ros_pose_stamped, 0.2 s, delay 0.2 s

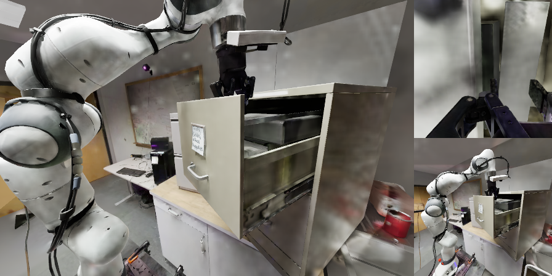R 305 -347 704, 15 -5 -99, -86 49 -15, 44. Camera -86 -498 730, 81 54 -23, 54 -84 -5
pose: {position: {x: 0.3052, y: -0.3467, z: 0.7036}, orientation: {x: -0.501, y: 0.862, z: -0.059, w: 0.053}}
gripper: {position: 0.0437}

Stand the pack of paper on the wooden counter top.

pose: {position: {x: 0.3269, y: -0.3524, z: 0.6546}, orientation: {x: -0.502, y: 0.862, z: 0.004, w: 0.071}}
gripper: {position: 0.0653}
